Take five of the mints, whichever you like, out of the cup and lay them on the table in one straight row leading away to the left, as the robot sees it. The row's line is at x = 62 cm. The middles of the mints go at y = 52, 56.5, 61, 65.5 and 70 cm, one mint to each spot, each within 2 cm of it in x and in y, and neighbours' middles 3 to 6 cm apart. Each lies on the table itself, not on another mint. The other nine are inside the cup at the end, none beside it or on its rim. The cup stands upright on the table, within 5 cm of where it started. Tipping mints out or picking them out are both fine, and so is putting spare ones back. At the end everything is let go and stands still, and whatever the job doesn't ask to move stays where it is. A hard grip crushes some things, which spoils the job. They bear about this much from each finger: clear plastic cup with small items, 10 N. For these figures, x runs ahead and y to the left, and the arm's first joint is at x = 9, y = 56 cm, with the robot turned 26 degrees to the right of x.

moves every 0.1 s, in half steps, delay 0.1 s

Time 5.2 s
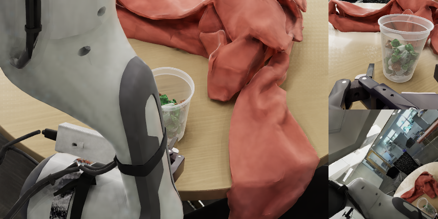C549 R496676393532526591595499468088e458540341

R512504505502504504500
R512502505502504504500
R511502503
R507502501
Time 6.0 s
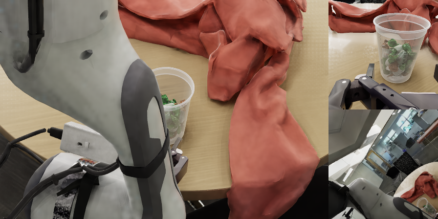C549 R498677394533526591594500466088e458541341

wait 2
R508506525
R517516547
R514516545
R514520549
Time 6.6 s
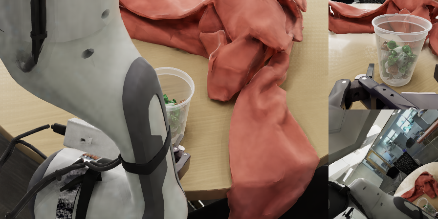C549 R500677398534525591594500465088e458542342

R513522547
R515522546
R509518536
R507516532
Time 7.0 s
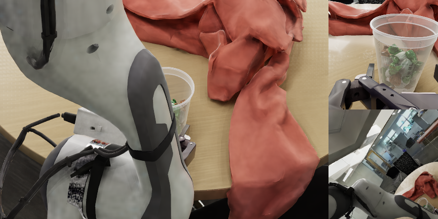C549 R502679404534525591594500465088e458545343

R507516526
R507514526
R506512524
R505512522
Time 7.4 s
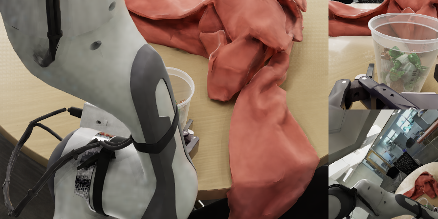C549 R504681408534525591594500465088e457546345

R503512523
R503512523
R501510520
R501510515498498501495
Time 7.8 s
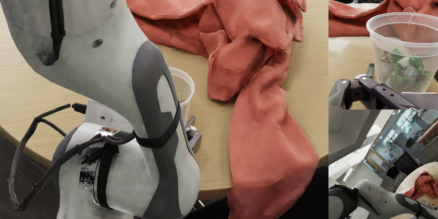C549 R505681410534525591594500465088e457548345

R498508510498498501495
R498506505
R497506504
R496504505
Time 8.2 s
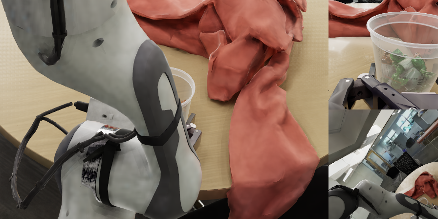C549 R505682411534525591594501465082e457548346

R496504505
R497504504
hold
hold
R500500496
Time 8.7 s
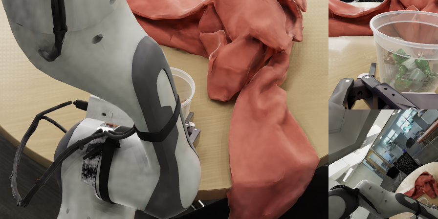C549 R504682412533526591594501466082e456548347

hold
hold
hold
hold
